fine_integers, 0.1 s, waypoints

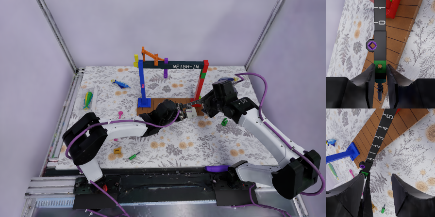R 296 -168 208, 69 12 -71, -53 -58 -62, 44. L 314 -55 147, 66 -61 -44, -71 -30 -64, 18. Camera -199 42 899, 57 -4 -82, -3 -100 2
29577,-16811,20783,-23068,11035,-8537,4408,31429,-5481,14747,-19002,18405,-16557,1792

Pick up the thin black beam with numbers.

31340,-15208,21053,-21348,14108,-7704,4418,32086,-5789,15515,-18773,17864,-17107,1
